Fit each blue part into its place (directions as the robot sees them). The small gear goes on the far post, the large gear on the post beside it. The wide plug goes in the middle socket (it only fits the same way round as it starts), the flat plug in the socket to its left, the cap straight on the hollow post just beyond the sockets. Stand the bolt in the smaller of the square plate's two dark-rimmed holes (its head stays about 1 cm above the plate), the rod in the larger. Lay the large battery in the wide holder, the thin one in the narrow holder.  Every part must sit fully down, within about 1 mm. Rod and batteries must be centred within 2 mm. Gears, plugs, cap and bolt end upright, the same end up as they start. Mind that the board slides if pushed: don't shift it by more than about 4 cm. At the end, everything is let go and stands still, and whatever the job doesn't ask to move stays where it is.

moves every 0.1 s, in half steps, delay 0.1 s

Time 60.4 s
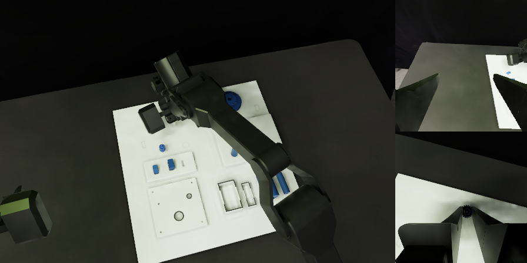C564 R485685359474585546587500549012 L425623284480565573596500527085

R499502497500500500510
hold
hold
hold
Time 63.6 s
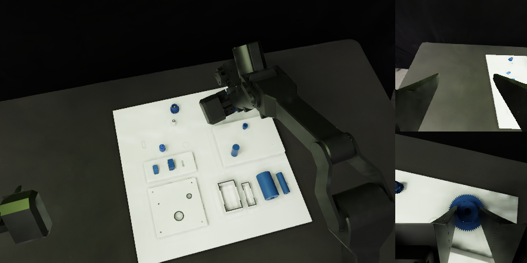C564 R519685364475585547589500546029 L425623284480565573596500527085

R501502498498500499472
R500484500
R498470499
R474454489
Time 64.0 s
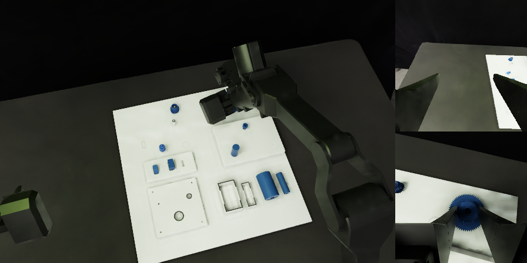C564 R519683364475585547589501546029 L425623284480565573596500527085

R453448477
R416466461
R394486451499502502490
R389498449
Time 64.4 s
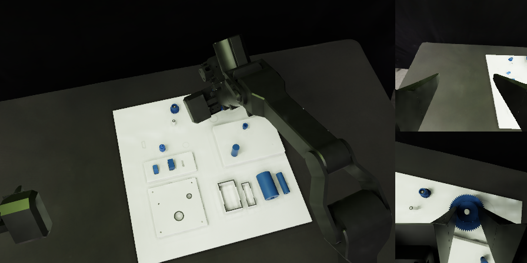C564 R508676359475585547589500546029 L425623284480565573596500527085

R396500452
R419504465
R436508471500502500490
R463516485
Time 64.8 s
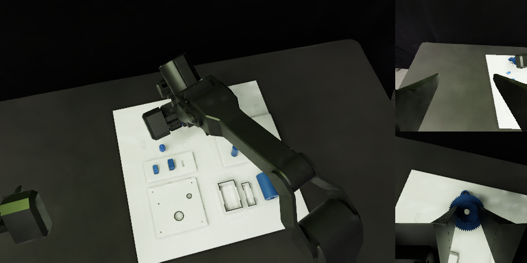C564 R488676350475585547589501546029 L425623284480565573596500527085

R483518494
R497512501
R502504501
hold
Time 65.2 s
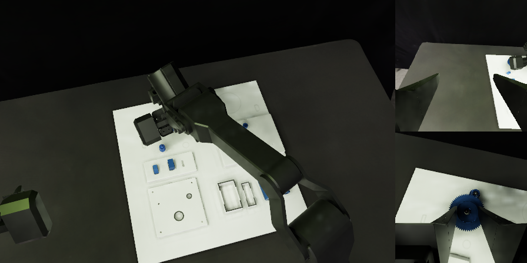C564 R485679349476585547589501545029 L425623284480565573596500527085

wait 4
R500502500
R499506502
R500508500
R498508499
R498514499
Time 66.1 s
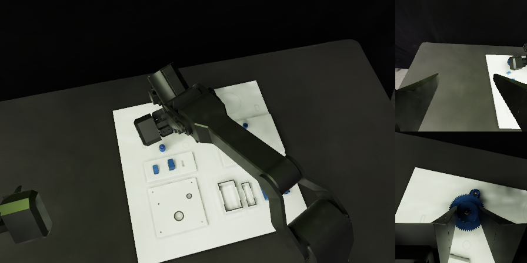C564 R485680349476585547589501545029 L425623284480565573596500527085

R497520501
R500524500
R500522500
R502516501
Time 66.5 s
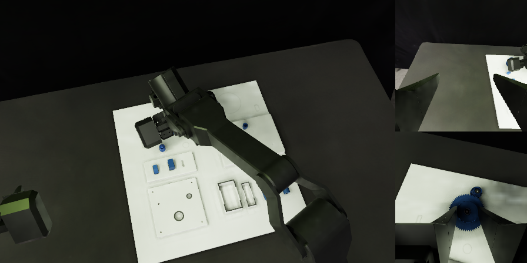C564 R485683349476585547589501545029 L425623284480565573596500527085

R500510500
R502504501
R502504501
R502504501
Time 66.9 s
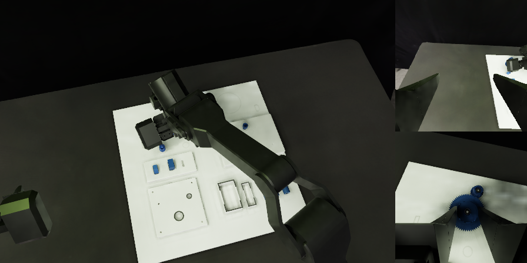C564 R485685349476585547589501545029 L425623284480565573596500527085

R501506498
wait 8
R498500499500502500514
R500498500500502500512
R500500500500500500511
hold
hold
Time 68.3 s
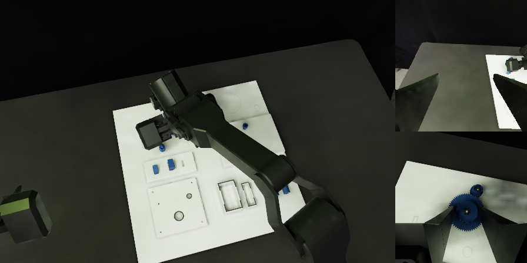C564 R485685349476585547590500544039 L425623284480565573596500527085

hold
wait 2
R502486501
R502472501
R518458498498498499493
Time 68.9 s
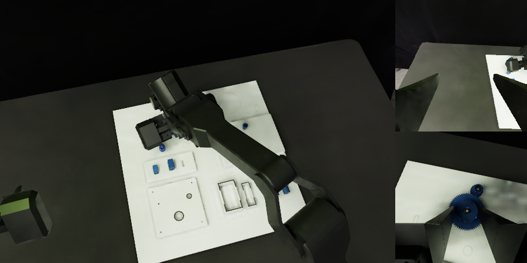C564 R485684348476585547590500544039 L425623284480565573596500527085

R534450495496498499493
R570464493491496495489
R597486490488492491500
R619498489486490491500
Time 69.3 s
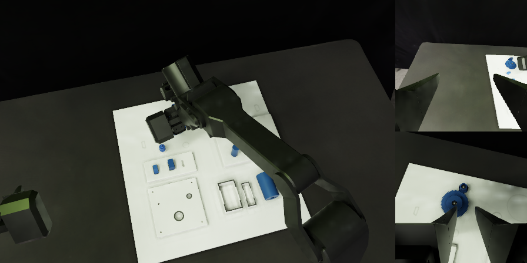C564 R495676348477587543589500546024 L425623284480565573596500527085

R621502488484492490500
R608504488486492493500
R600504489488494493500
R577510492491494495500
